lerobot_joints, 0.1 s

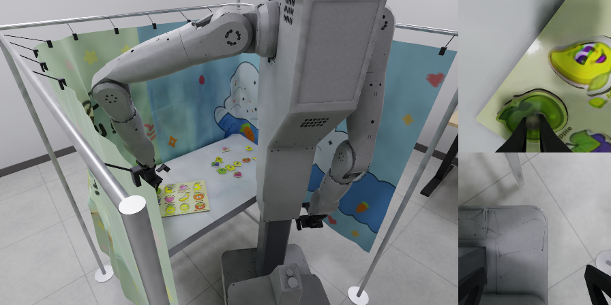R joints 22 0 0 39 0 6 0, 85 -210 -210, 39 0 -92, 0 -100 0, 89. L joints 7 71 -75 -75 37 10 9, 219 576 22, 14 -3 -99, -74 -67 -8, 12. Torso joints -52. Base. Head 17 69. Camera -868 325 968, 82 -10 -56, -12 -99 0
{"right_j1.pos": 22.0, "right_j2.pos": 0.3, "right_j3.pos": 0.4, "right_j4.pos": 38.9, "right_j5.pos": -0.4, "right_j6.pos": 5.9, "right_j7.pos": -0.3, "right_grip.pos": 99, "left_j1.pos": 7.0, "left_j2.pos": 71.4, "left_j3.pos": -74.7, "left_j4.pos": -75.0, "left_j5.pos": 37.0, "left_j6.pos": 10.3, "left_j7.pos": 9.2, "left_grip.pos": 13, "t1.pos": -51.8, "forward.pos": 0.0, "left.pos": 0.0, "turn_left.pos": 0.0, "pan.pos": 17.3, "tilt.pos": 69.0}

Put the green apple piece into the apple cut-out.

{"right_j1.pos": 22.0, "right_j2.pos": 0.3, "right_j3.pos": 0.4, "right_j4.pos": 38.9, "right_j5.pos": -0.4, "right_j6.pos": 5.9, "right_j7.pos": -0.3, "right_grip.pos": 99, "left_j1.pos": 7.2, "left_j2.pos": 71.0, "left_j3.pos": -74.6, "left_j4.pos": -74.7, "left_j5.pos": 36.8, "left_j6.pos": 11.2, "left_j7.pos": 9.7, "left_grip.pos": 10, "t1.pos": -51.7, "forward.pos": -0.3, "left.pos": 0.1, "turn_left.pos": 0.0, "pan.pos": 17.3, "tilt.pos": 69.1}
